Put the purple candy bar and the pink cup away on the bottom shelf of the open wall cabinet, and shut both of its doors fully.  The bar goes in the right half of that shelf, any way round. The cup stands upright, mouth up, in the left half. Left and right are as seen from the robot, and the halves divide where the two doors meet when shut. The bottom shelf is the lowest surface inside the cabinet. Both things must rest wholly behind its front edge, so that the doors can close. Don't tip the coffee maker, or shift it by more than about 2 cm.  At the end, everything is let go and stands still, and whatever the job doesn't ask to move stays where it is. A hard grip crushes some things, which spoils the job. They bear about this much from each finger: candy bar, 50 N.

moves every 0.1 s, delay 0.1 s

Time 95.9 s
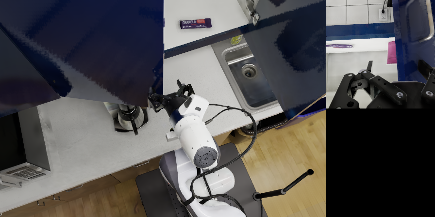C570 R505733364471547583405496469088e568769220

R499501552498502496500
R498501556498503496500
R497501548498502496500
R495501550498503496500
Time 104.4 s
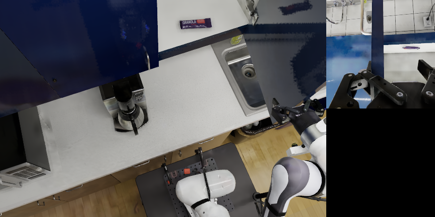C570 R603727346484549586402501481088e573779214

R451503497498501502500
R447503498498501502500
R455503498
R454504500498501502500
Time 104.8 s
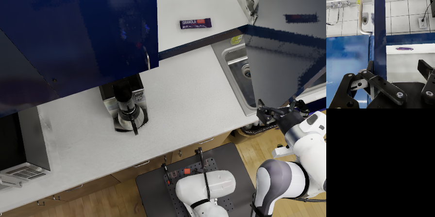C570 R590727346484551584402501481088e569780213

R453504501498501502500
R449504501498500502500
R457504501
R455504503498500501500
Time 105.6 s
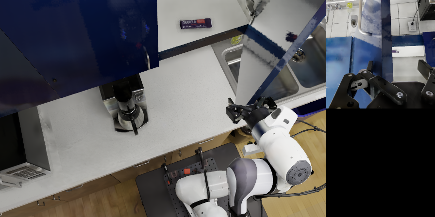C570 R567728347482555581402501478088e565779212

R458501514499501502500
R454500518499500502500
R462499517
R460498520500500501500
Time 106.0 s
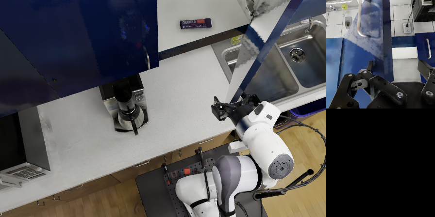C570 R554729350481558579403500476088e563777213

R459497523
R455496525501499502500
R462496522
R461496525501499502500
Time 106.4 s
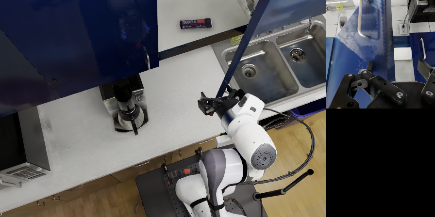C570 R544729355480560578403501474088e561773216

R459495527501498502500
R455494530501498502500
R462493525
R462493528501498502500
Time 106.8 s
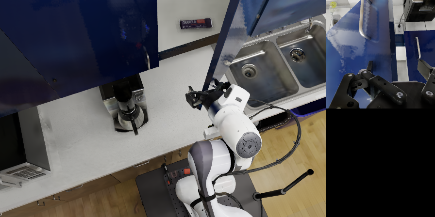C570 R534730361478561576404501471088e561768219

R461492530501497502500
R458490533501497502500
R464490528501497502500
R464490532502497502500
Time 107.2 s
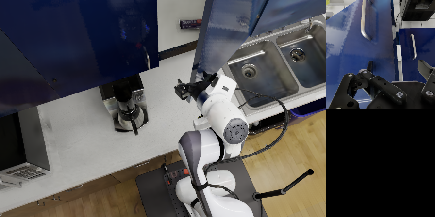C570 R525731369475562574405501468088e560762225

R463490534502497502500
R461490537502496502500
R466490531502497502500
R466490534502496502500
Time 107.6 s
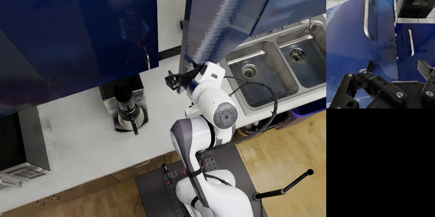C570 R517731378472563573407501464088e560756232

R466490536502495502500
R464489540502494502500
R465489543502494502500
R467489542502493501500
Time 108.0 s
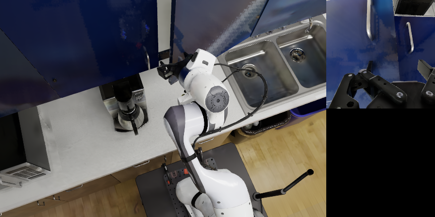C570 R509731388469563571408499460088e559750241

R473490533503495501500
R478489528503495501500
R481488523503495502500
R485487516503496502500
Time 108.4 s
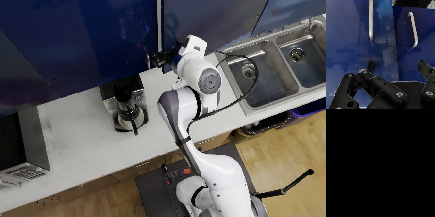C570 R504731396467564569410500457088e557746249

R486487514504496502500
R486488512504497502500
R487489509504497502500
R488489508503497502500
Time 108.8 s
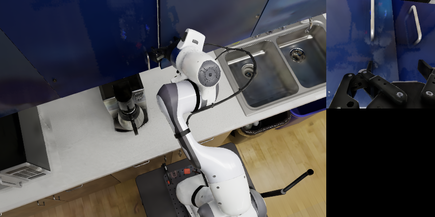C570 R503731401464564568411499454088e557744254

R488489508503497502500
R488489507503498502500
R488490507503498501500
R489490506504498501500
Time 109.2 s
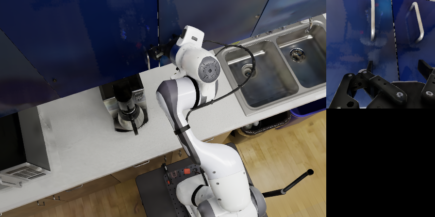C570 R502731403464564568412499453088e557743256

R489490506504498501500
R489490506504498502500
R488490508504497502500
R488490508504497502500
R488490508504498501500
R489490508504498501500
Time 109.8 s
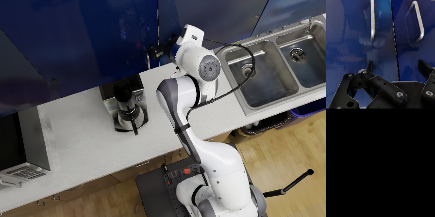C570 R502731403463564567412498453088e557743256

R489490508504498501500
R489490508504498501500
R489490508504498501500
R489490508504498501500
R489490508504498501500
R493483495504499501500
R497476483504500501500
R500472474504501501500
R505464460503505500500
R509459449502509500500
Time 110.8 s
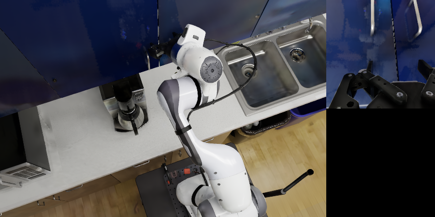C570 R502725400462562569412499453088e557744254

R512452444501514500500
R513449443501517500500
R508462459501513500500
R504477476501509499500
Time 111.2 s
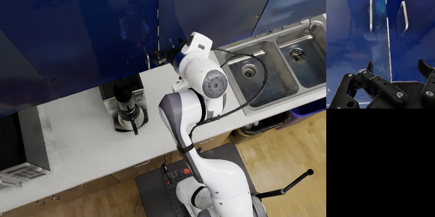C570 R506713387469562572408499461088e557746249

R501490491501506499500
R500497498500505500500
R498498499500504500500
R498497498501504500500
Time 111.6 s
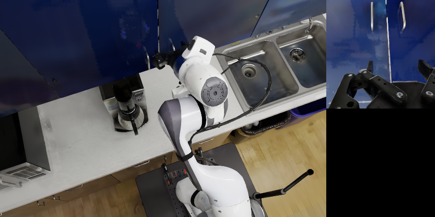C570 R508710384471562573407499464088e555747247

R498496497501503500500
R498496497
R500497498
R501499498
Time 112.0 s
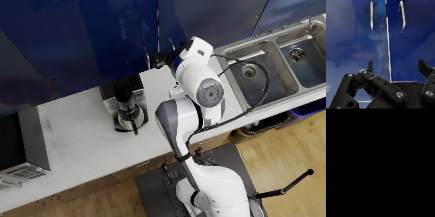C570 R507710383473561574406499467088e555747247

hold
hold
hold
hold
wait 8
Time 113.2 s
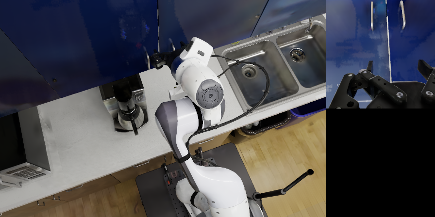C570 R507710383474561575405499467088e555747246

hold
hold
hold
hold
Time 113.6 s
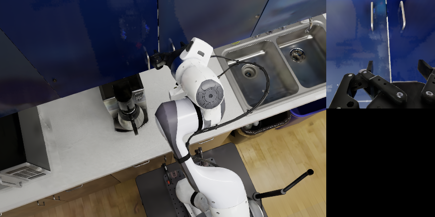C570 R507710383474561575405499468088e555747246

done
